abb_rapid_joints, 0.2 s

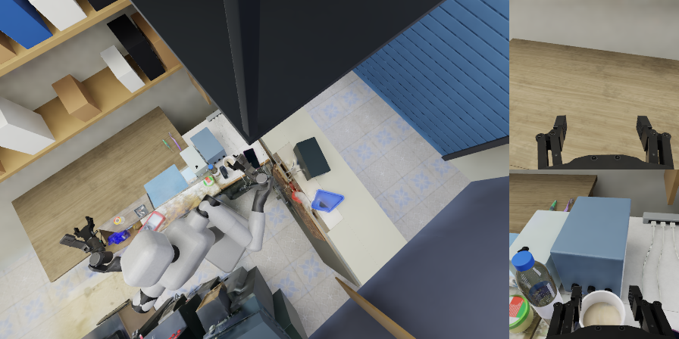R joints -67 -7 81 -120 47 15 61, 91 -518 220, 92 -10 -37, -13 -99 -5, 48. L joints -11 8 -3 -116 -8 51 -9, 573 237 256, 96 -13 -25, -13 -99 2, 72. Camera -209 -324 1353, 13 -19 -97, -84 -54 -1
T_ROB_R: MoveAbsJ [-67.0,-6.8,81.0,-119.9,47.0,15.0,61.3], vmax, fine, tool0;
T_ROB_R: g_MoveTo 48.5;
T_ROB_L: MoveAbsJ [-10.8,8.1,-3.4,-116.0,-8.3,50.7,-9.0], vmax, fine, tool0;
T_ROB_L: g_MoveTo 72.4;

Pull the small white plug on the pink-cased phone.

T_ROB_R: MoveAbsJ [-72.7,-10.9,72.7,-114.1,49.9,2.1,58.0], vmax, fine, tool0;
T_ROB_R: g_MoveTo 43.4;
